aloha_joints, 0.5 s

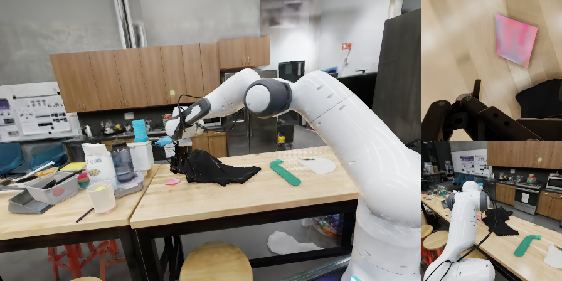R joints 31 39 1 -77 3 127 154, 658 425 85, 12 17 -98, 83 -56 0, 88. Camera -216 455 451, 94 -24 -25, -27 -96 -9
[0.545, 0.689, 0.013, -1.339, 0.060, 2.224, 2.681, 1.00]

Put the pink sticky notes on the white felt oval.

[0.631, 0.804, -0.086, -1.145, 0.119, 2.124, 2.706, 1.00]
